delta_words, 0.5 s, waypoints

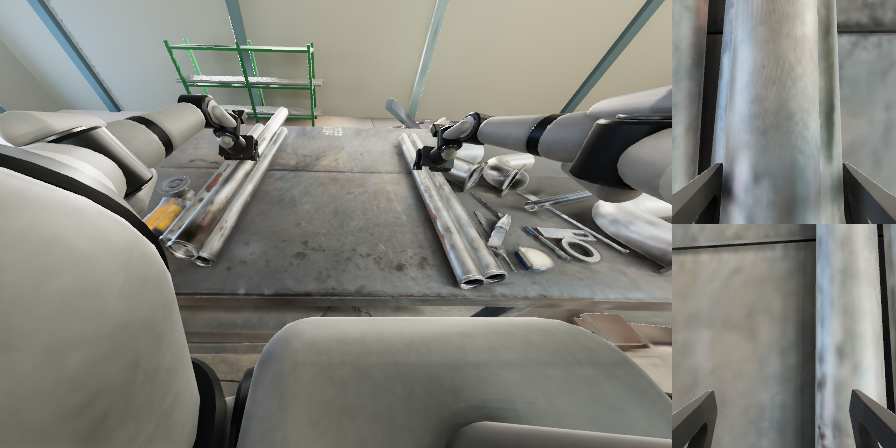R 325 341 621, -4 77 63, 100 7 -2, 65. L -294 315 621, 1 76 65, 100 0 -2, 57. Base. Camera 462, 1 72 70, 100 -2 0

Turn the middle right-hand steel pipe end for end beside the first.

R right 0 tipaway 0 open 1 L tipaway 0 close 42 B500476500
